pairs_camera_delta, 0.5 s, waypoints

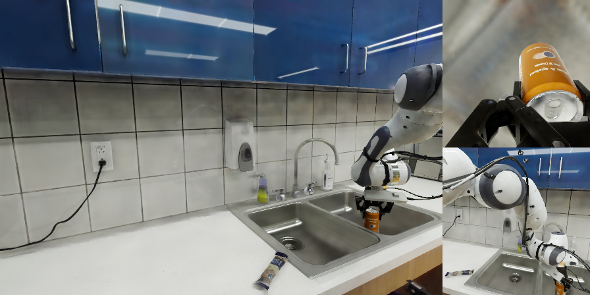R 673 311 966, 12 93 34, -94 0 34, 58. Camera 450, -3 -99 -13

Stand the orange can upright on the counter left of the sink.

position x=-70 y=-128 z=-59 rotation rx=-1.0 ry=-6.4 rz=-0.2 grip=-40
